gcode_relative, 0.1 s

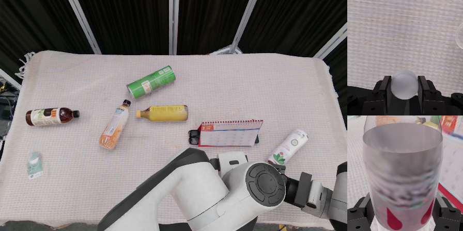R 341 -248 110, 33 87 -37, 93 -35 -1, 55. L 279 -132 171, -1 2 -100, 18 -98 -2, 27. Camera 243 13 867, 36 2 -93, 8 -100 1

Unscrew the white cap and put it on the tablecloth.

T1 G91 G1 X0.4 Y0.2 Z0.3 A0.0 B0.0 C0.0 S15.0
T2 G91 G1 X-2.5 Y4.1 Z-12.2 A0.2 B0.0 C-1.8 S0.0
